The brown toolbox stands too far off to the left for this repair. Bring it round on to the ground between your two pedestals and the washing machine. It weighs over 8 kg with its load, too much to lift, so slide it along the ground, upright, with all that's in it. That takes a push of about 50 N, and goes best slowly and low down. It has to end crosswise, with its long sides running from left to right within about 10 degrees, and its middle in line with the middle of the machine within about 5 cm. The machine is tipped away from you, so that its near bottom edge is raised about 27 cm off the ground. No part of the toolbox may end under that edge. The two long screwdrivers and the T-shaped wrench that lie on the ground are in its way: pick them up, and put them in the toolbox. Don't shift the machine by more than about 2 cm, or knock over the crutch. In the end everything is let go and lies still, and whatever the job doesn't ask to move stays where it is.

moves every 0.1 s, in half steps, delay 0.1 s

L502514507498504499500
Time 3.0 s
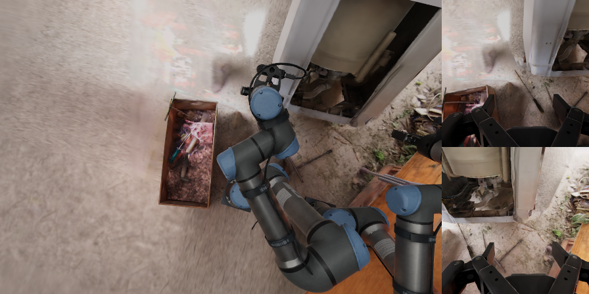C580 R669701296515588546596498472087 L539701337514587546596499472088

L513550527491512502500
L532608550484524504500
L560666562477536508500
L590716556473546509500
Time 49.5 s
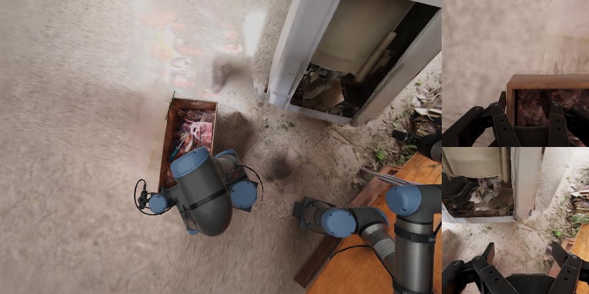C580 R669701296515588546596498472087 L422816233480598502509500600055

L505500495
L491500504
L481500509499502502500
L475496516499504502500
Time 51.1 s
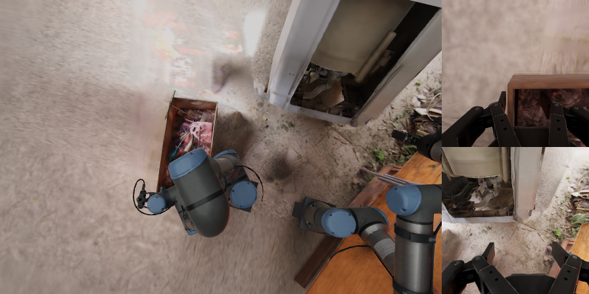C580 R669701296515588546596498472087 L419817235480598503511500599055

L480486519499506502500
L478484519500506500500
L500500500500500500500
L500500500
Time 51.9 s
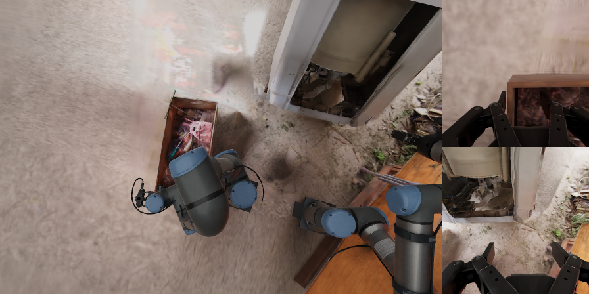C580 R669701296515588546596498472087 L418816235480598503513500599055

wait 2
L492502506
L482502512499502502500
L476498518
L478492519499504502500
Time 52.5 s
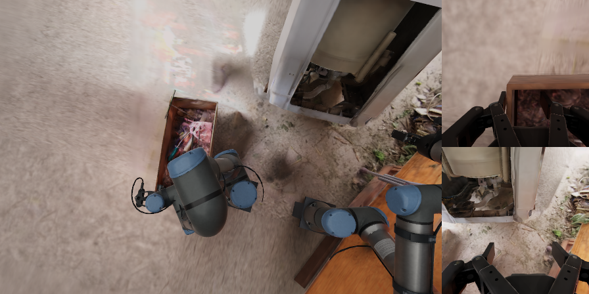C580 R669701296515588546596498472087 L417817236480598503513500599055

L480488519500506500500
L477484523502508501500
L500500500500500500500
L500500500
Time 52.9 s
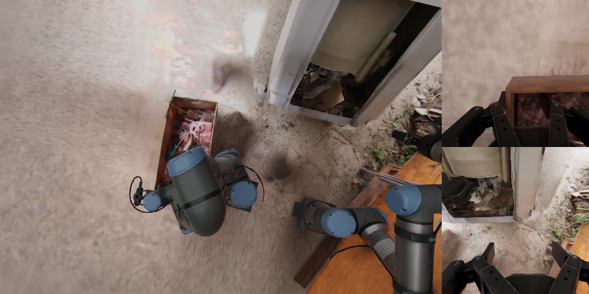C580 R669701296515588546596498472087 L414816238480598503515500599055

L512514487
L511510489
L507506491
L498502501
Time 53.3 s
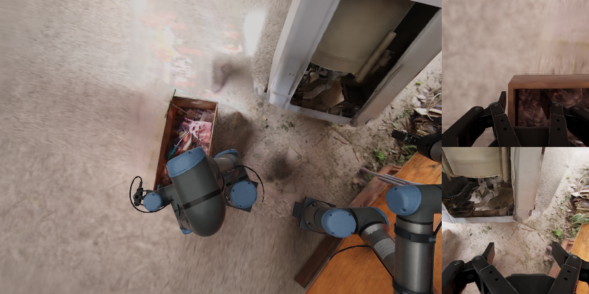C580 R669701296515588546596498472087 L415817236480598503515500599055

L483496516502500501500
L480492521502502501500
L482490520502504501500
L482488520500506500500
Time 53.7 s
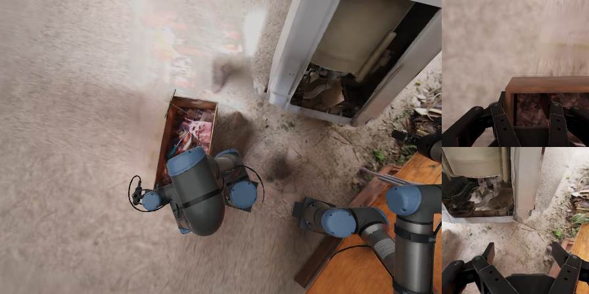C580 R669701296515588546596498472087 L414817238480598503515500599055

L477484523500506500500
L500500500500500500500
L500500500
L523520475
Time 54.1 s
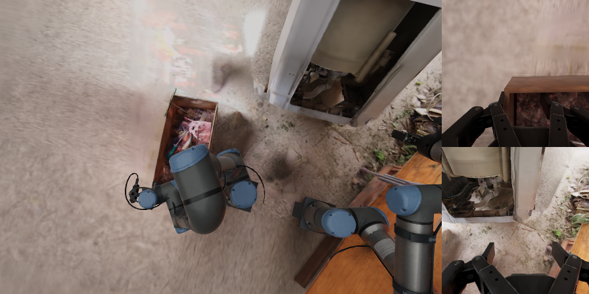C580 R669701296515588546596498472087 L411815240480598503517500598055

L509510488
L505504495
L492500508
L486498515
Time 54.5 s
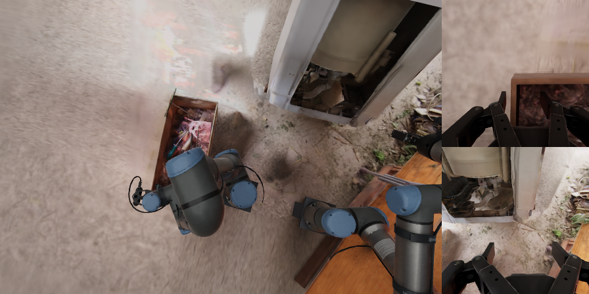C580 R669701296515588546596498472087 L414817237480598503516500599055

L480496521502502501500
L480494519
L480492521500504500500
L480488519500506500500
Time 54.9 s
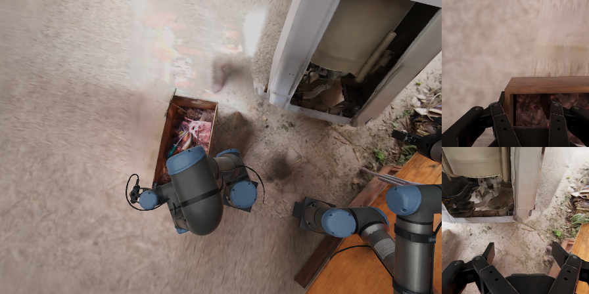C580 R669701296515588546596498472087 L411816240480598504517499599055

L500500500500500500500
L500500500
L520510487
L512506493
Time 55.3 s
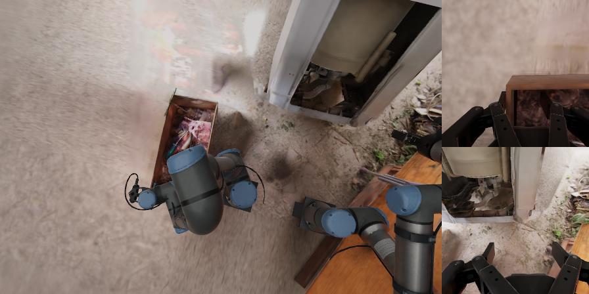C580 R669701296515588546596498472087 L411816240481598504518499598055

L504504495
hold
L490502506501502502500
L478502511501504502500
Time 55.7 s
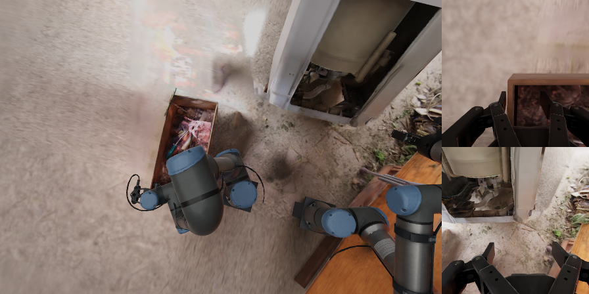C580 R669701296515588546596498472087 L412817239481598504517499599055

L474496518499506502500
L476490518500506500500
L482488520500506500500
L474482526501506502500
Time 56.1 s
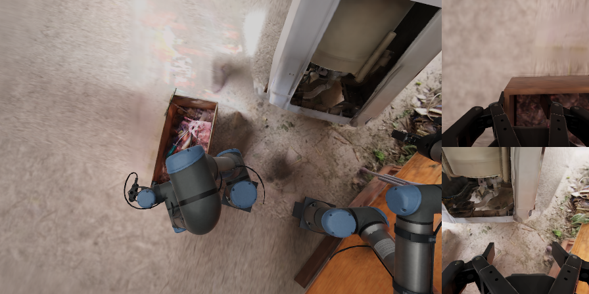C580 R669701296515588546596498472087 L409816241481598504520500598055

L473484530501508502500
L500500500500500500500
L500500500
L525514476
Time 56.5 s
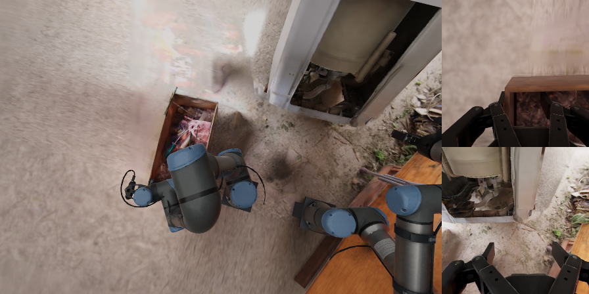C580 R669701296515588546596498472087 L406815244480598505523500597055

L521508483
L504500493
hold
L490500506
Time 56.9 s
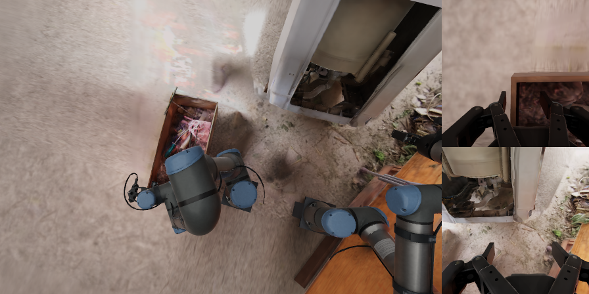C580 R669701296515588546596498472087 L409817241480598505521499598055

L482500514
L474500520500502500500
L478498521
L480494521500504500500
L482490520500504500500
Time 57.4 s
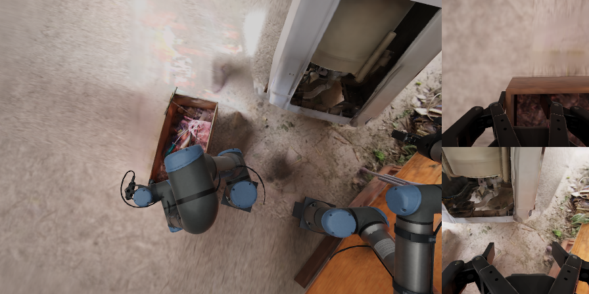C580 R669701296515588546596498472087 L405816243480598505522499598055

L500500500500500500500
L500500500
L502502499
L507502498
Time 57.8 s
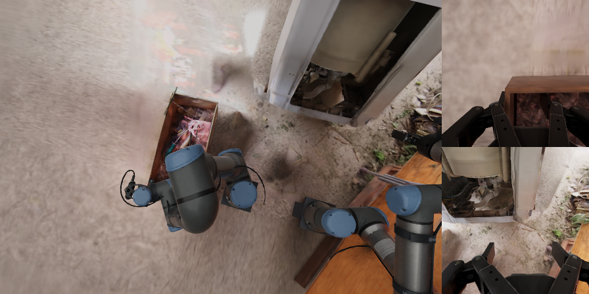C580 R669701296515588546596498472087 L406816243481598505522500598054

hold
L490498506
L483496510501502502500
L479492517501504502500
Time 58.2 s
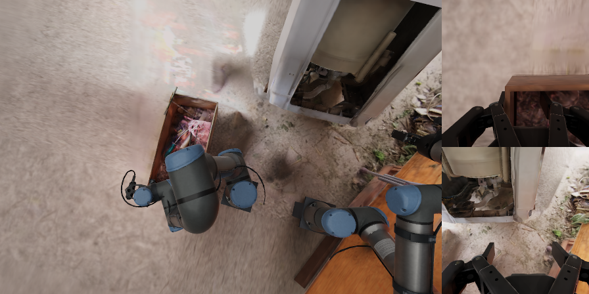C580 R669701296515588546596498472087 L405816244481598504522500598054

L500500500500500500500
L500500500
L512500495
L515506490
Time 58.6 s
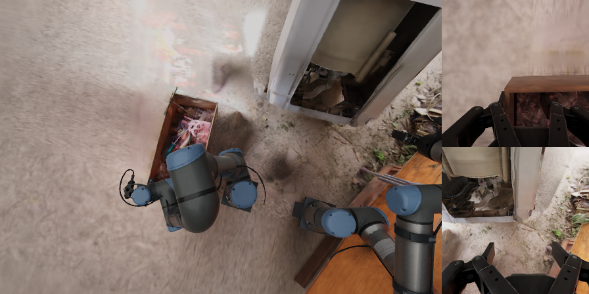C580 R669701296515588546596498472087 L404815244481598504523500597055

L513506491
L496506499499502502500
L483506510
L479500517501504502500
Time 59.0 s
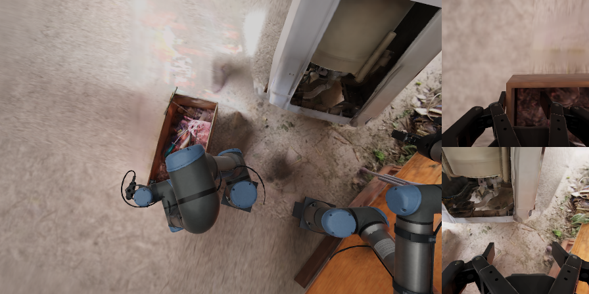C580 R669701296515588546596498472087 L406816243480598504522500597055

L478490519502504501500
L482486522502506501500
L476480527501508502500
L500500500500500500500
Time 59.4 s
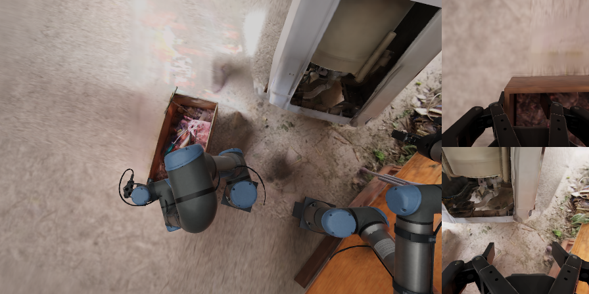C580 R669701296515588546596498472087 L403816245481598505524500597055

hold
L512510487
L506506493
L505504495
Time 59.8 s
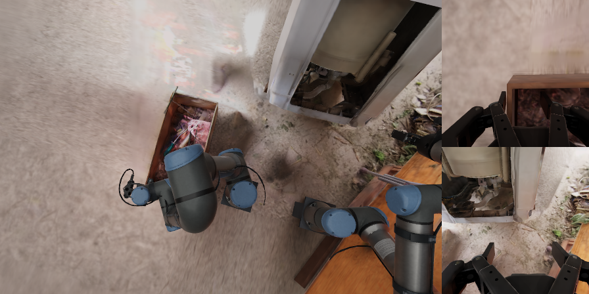C580 R669701296515588546596498472087 L404817244481598505524500597055

hold
L492500508
L483500516500502500500
L477496523500504500500
